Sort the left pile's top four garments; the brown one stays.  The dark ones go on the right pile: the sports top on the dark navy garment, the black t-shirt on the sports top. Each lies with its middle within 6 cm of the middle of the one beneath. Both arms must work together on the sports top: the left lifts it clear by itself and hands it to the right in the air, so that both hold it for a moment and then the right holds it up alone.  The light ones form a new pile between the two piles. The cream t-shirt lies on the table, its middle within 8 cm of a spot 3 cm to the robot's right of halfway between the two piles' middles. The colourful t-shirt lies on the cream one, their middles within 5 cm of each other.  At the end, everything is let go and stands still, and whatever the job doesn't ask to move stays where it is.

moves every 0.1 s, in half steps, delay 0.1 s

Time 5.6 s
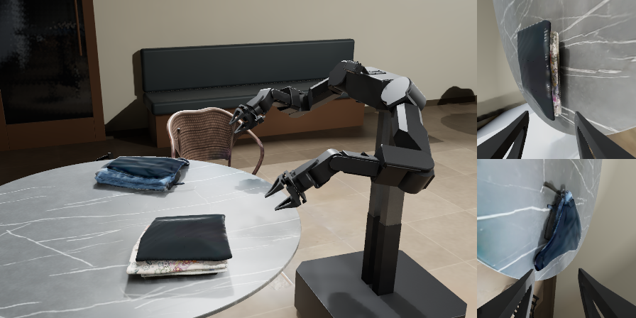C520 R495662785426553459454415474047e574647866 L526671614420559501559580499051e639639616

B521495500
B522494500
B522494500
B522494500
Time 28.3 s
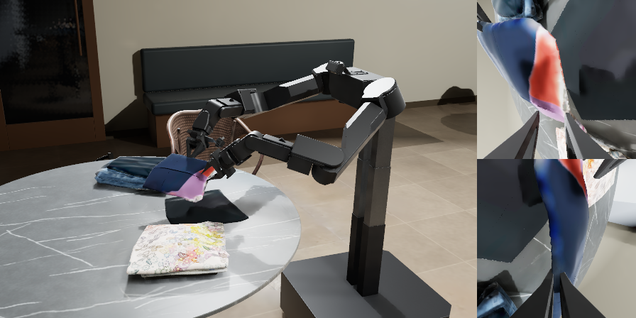C520 R455667701465568436477427435006e513628793 L471673673429564527560576477028e576642636

R496500505500500500495 L497510489
R496502505 L499508491
R496504505 L498506493
R496504507 L514490490500498500508
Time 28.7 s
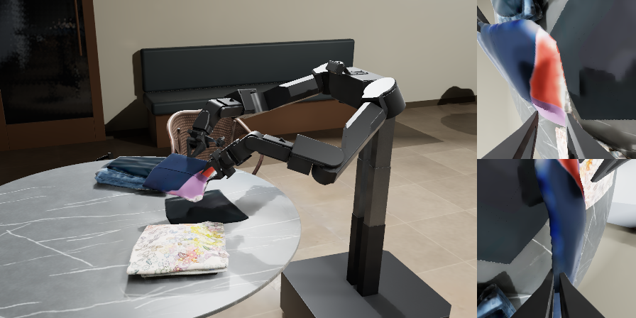C520 R456667700465568435478427435005e513628793 L471673673429565527560576477030e576642636

R496504507 L532476485500498500508
R496504507 L543458482499500502511
R496502507 L546452468499500504507
R497502503 L532470466
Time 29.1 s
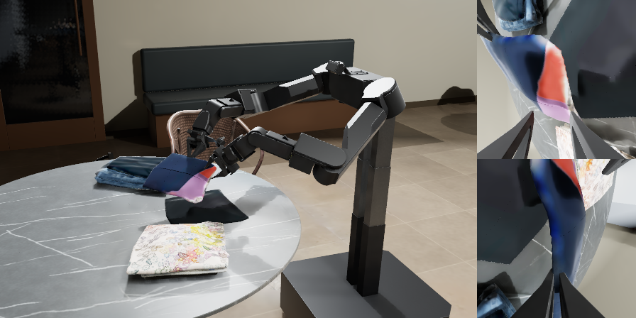C520 R456667700465568435478427435005e513628793 L476669674429565528561576477042e578642635

R499502504 L515488478
R499502504 L509500490
R497502503 L509500490
L507498490
L507498490
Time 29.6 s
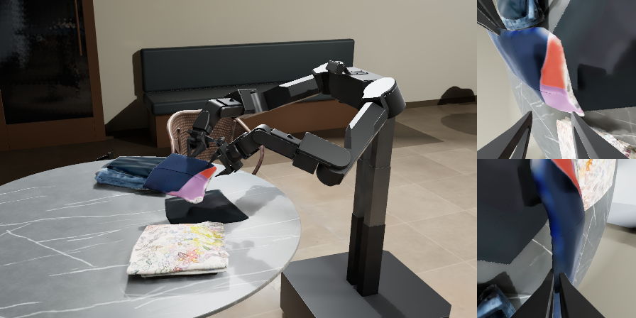C520 R456667700465568435478427435005e513628793 L478666671429564527560576477043e581642632

L506498487
L504500489
L502500494
hold
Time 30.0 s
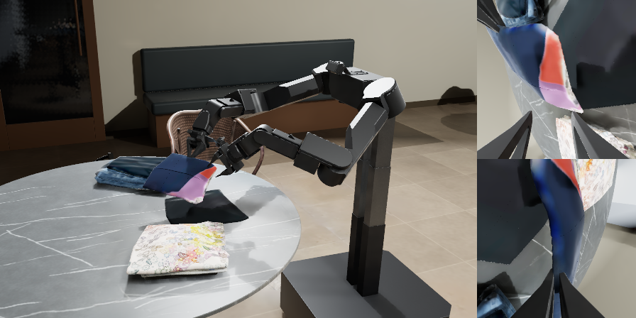C520 R456667700466568435478427435005e513628794 L479666670428564527560576477043e582642631

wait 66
R492492518495504503496 L510502482500496500500
R482484538491510503496 L518506464501494503500
R462474578479518506496 L538512426502488507506
R452462598472522510496 L551518399501484509506
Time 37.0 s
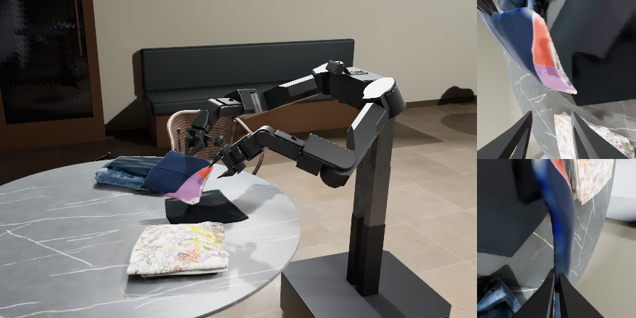C520 R452665706460564435476424440004e514629799 L481667666427563525560578479044e586643629

R448466616476524509496 L562522385501482509508
R448474618481524507496 L562520385501480509505
R449480614486524504496 L561518387501480511507
R447488613491524501496 L562522383503482511505
